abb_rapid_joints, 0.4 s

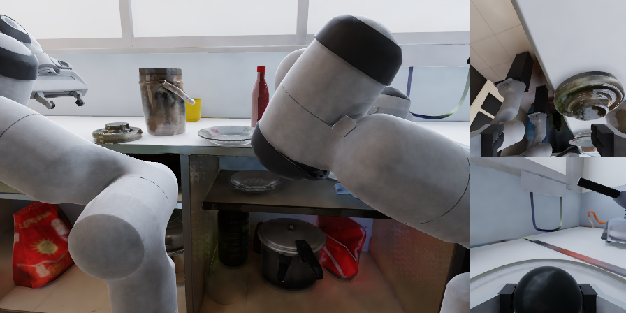R joints -72 -64 68 -150 -32 181 136, 525 -282 722, 72 -66 -22, -68 -74 -1, 49. L joints -83 -57 89 -63 20 48 -19, 371 650 776, -20 -66 -72, 95 -30 0, 78. Camera -387 71 839, 96 11 -26, 11 -99 0
T_ROB_R: MoveAbsJ [-71.9,-63.6,68.0,-150.2,-32.1,181.5,135.9], vmax, fine, tool0;
T_ROB_R: g_MoveTo 48.7;
T_ROB_L: MoveAbsJ [-83.1,-57.4,88.7,-63.4,20.4,47.8,-19.0], vmax, fine, tool0;
T_ROB_L: g_MoveTo 77.8;

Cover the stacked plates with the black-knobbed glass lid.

T_ROB_R: MoveAbsJ [-69.4,-60.8,64.1,-148.9,-32.8,178.6,132.4], vmax, fine, tool0;
T_ROB_R: g_MoveTo 6.2;
T_ROB_L: g_MoveTo 78.0;
